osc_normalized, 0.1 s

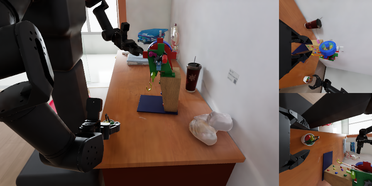R 180 -215 61, 6 86 -50, 100 -8 -1, 82. L 347 205 249, 59 -78 -21, -79 -61 0, 26. Camera 307 -780 552, 3 86 -51, 100 -4 -1

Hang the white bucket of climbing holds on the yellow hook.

[0.003, 0.025, -0.021, 0.000, 0.000, 0.000, -0.74, 0.000, 0.000, 0.000, 0.000, 0.000, 0.000, 0.42]
